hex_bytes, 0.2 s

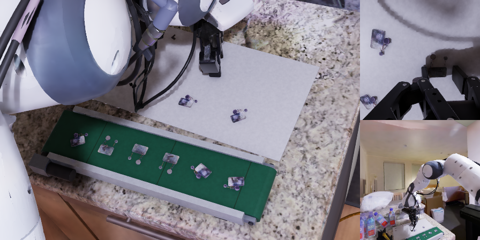R -73 849 646, 0 100 -3, 12 3 99, 39. Camera 863, -14 84 52, 99 16 0

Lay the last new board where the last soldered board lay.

8038137FD800800800999
